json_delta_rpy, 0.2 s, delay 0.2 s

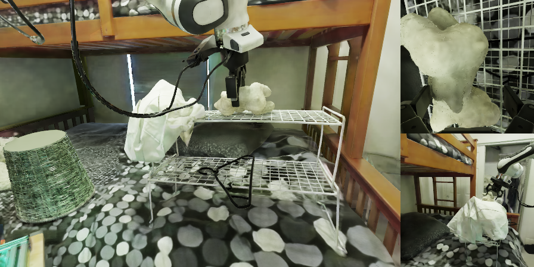R 688 24 431, 34 23 -91, -74 -53 -41, 88. Camera 213 -501 538, 51 81 -29, 84 -54 -4

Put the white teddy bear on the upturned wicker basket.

{"arm": {"position": {"x": 1.1, "y": 0.5, "z": -2.0}}}
